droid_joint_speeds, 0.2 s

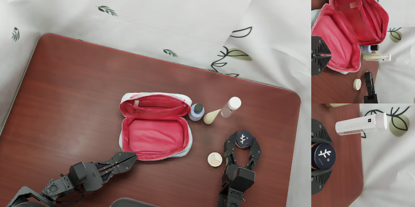R joints 41 -10 7 -129 -8 12 -18, 380 -233 19, 92 -8 -38, -9 -100 0, 54. L joints 59 22 5 -136 3 0 -32, 228 100 53, 63 -68 -38, -73 -68 0, 3. Camera 156 7 1018, 26 7 -96, 25 -97 0

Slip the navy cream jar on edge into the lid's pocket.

[0.06, -0.09, -0.05, 0.05, 0.27, -0.30, 0.28, 0.63, 0.00, 0.00, 0.00, 0.00, 0.00, 0.00, 0.00, 0.99]
